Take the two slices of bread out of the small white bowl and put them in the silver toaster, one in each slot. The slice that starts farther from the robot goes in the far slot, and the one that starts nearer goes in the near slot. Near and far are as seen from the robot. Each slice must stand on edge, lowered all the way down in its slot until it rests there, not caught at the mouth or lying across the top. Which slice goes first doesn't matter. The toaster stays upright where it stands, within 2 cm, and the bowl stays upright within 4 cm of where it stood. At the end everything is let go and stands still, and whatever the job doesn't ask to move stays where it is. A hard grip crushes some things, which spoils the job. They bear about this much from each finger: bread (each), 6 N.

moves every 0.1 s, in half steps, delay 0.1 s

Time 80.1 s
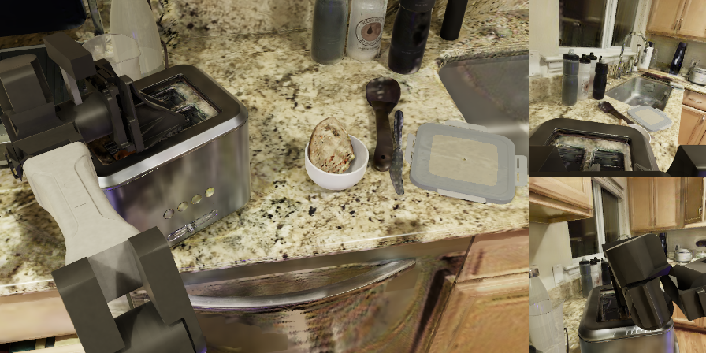C545 R471627405580504560560482422038

R591452512496492514500
R594454512497492517500
R592456511497492520500
R590456507504498517500
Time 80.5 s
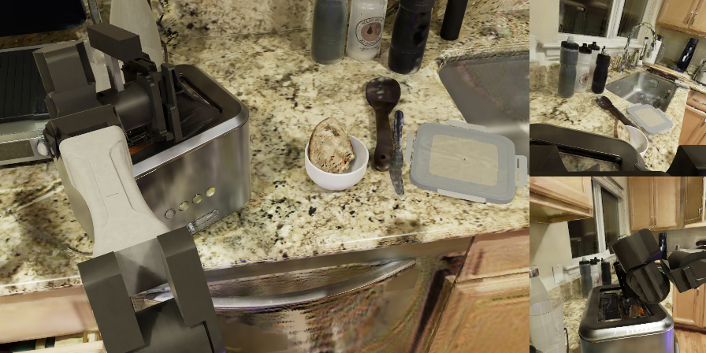C545 R481627408576512564565475428038

R614462510506506520500
R640468510505512522500
R662474512502516523500
R500500500500500500500
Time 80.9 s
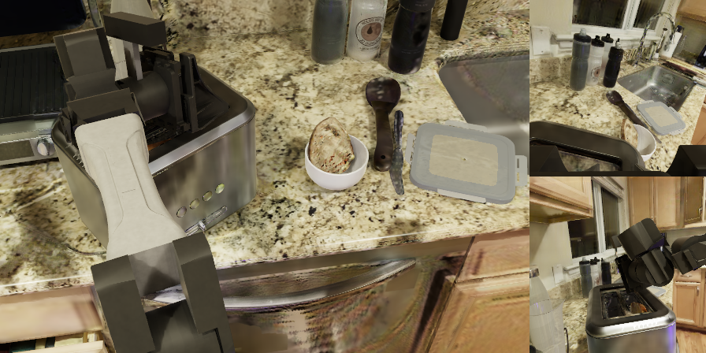C545 R483626410569521569572476435038

R500500500500500500500
R493504493501506494500
R497502498
R506504499
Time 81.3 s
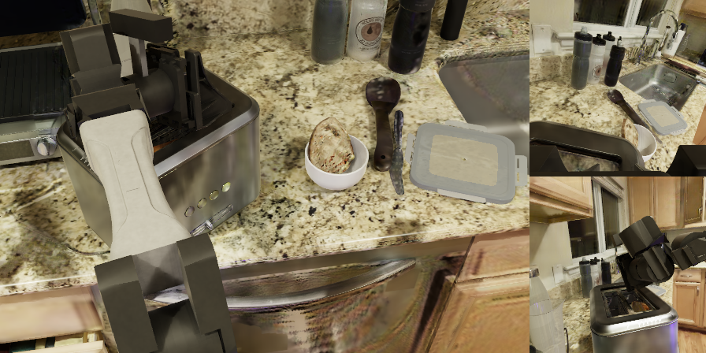C545 R484626410568522570573476436038

R509504501
R509504501
R506502501
R506502501
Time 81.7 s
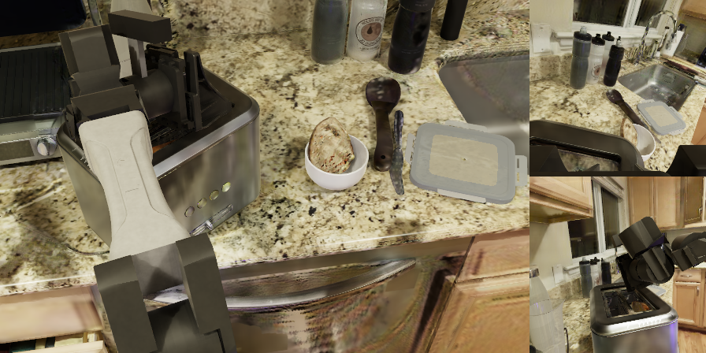C545 R484626410569522569573475436038

R505500503
R503500502
hold
hold
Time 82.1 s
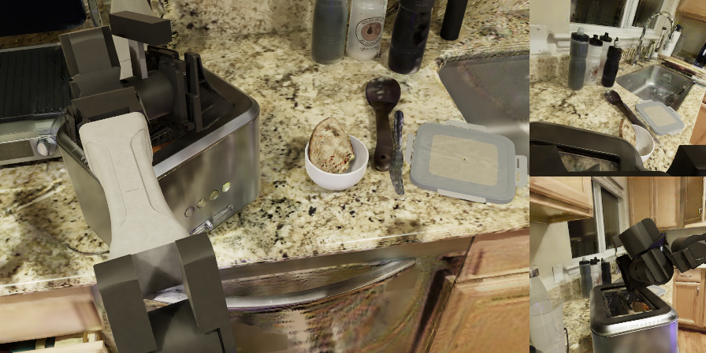C545 R485626410570521569572476434038

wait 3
R503494499
R507486500
R506472499
R504456498
R505436492
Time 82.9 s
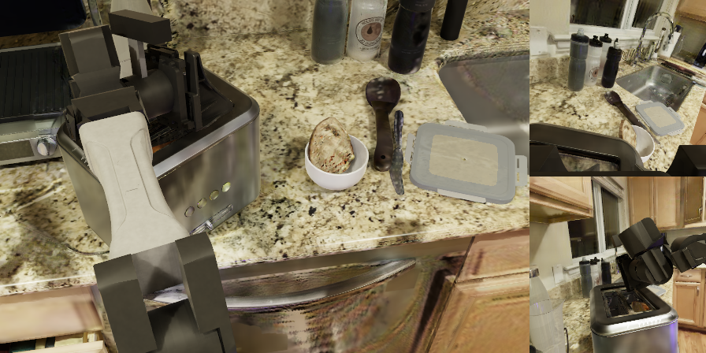C545 R485625410570520569572477434038

R507426481
R511430471
R511442464491498499500
R509470470488498497500
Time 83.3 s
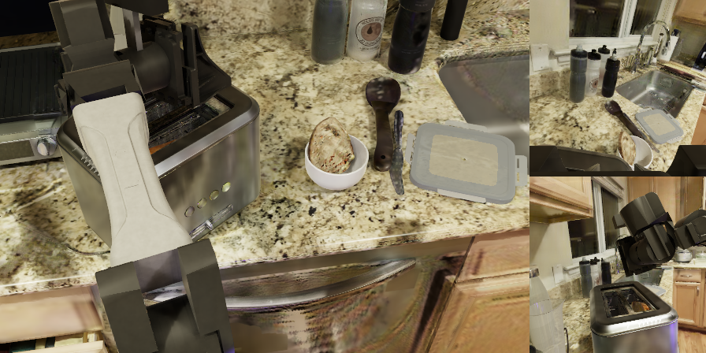C545 R485614410569518570572481433038

R507490478488498497500
R503502483489498498500
R503502488491498499500
R502500489494498499500
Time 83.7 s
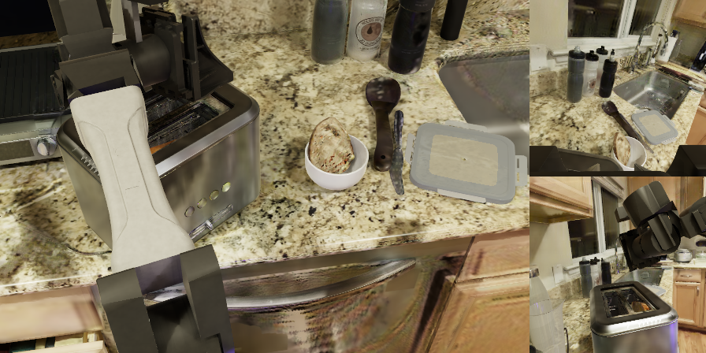C545 R486612408570519569572479434038

R502498489494498499500
R501498491
R500496493
R500492496
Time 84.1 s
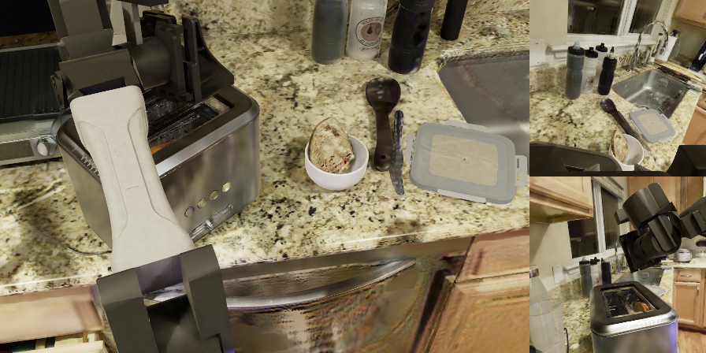C545 R486613407570521569571476434038

R499490497
R498490499
R498492499
R498492499
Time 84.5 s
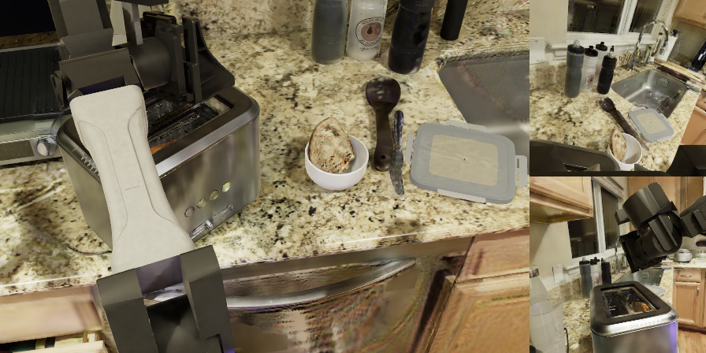C545 R486612407570521568572475435038

R500492500
R500492500
R501492498
R501494498
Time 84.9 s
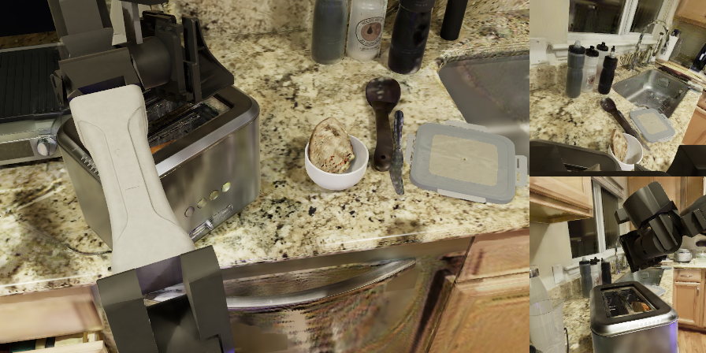C545 R486612407569521569572475435038

R501494498
R501496498
R501494498
R501496498
R501496498
R501496498
R501496498
R500496500
R501496498
R497496498499492506462
R495498497498482511462
R493502496496472514476
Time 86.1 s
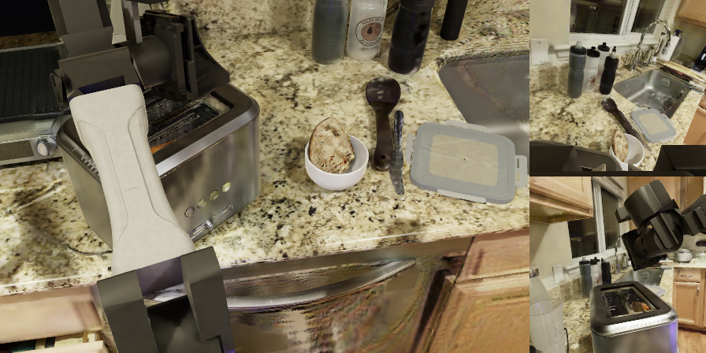C545 R485612407568522570574477437014

R496508495493470515500
R498512499493470515500
R498518503494470513500
R497526501493468512500
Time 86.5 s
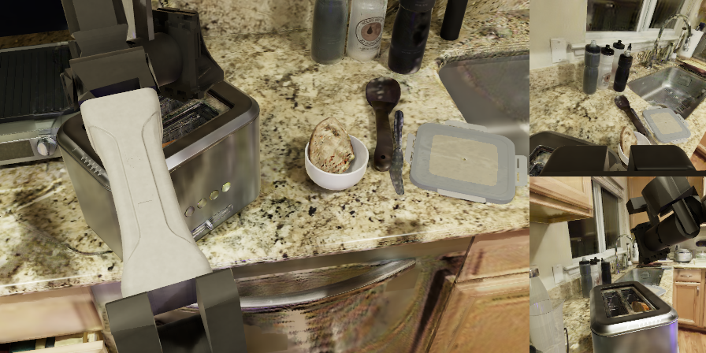C545 R486610404556528578583482447000

R498526499495468511500
R501522491499462513500
R504522482501454517500
R506522475507448519500
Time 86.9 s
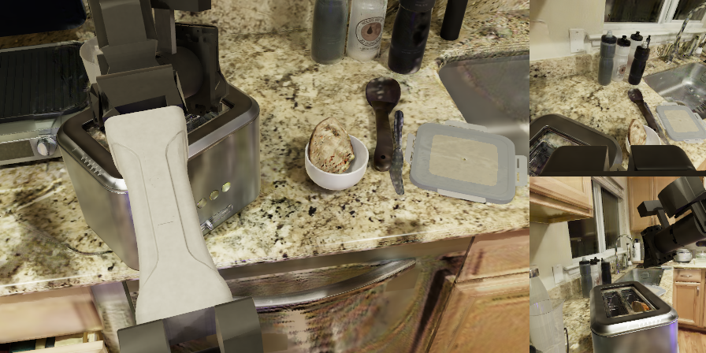C545 R488614400541534584591486461000

R503520476512444519500
R495524478515440517500
R487530483517438515500
R482540484518438513500
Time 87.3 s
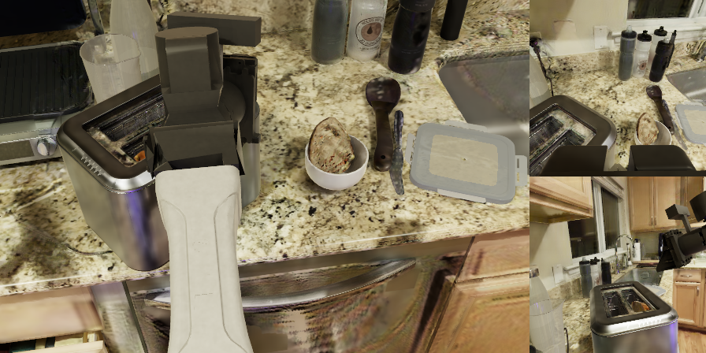C545 R493617391518534592598496482000

R477544483519438512500
R473550483522438509500
R469550481524436508500
R467552482525436506500
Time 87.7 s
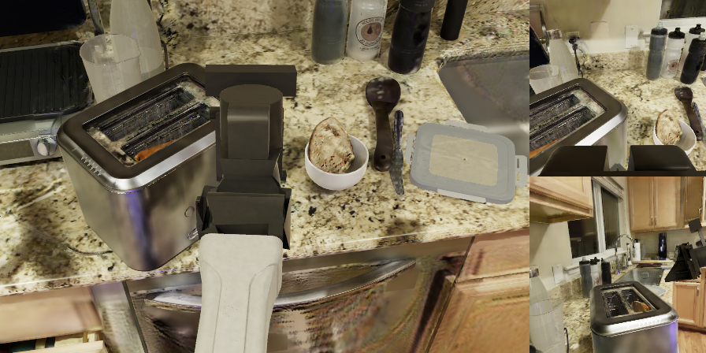C545 R494626385491529595600504508000

R465550480525438506500
R463552479526438504500
R463554477526438504500
R463554477526440504500
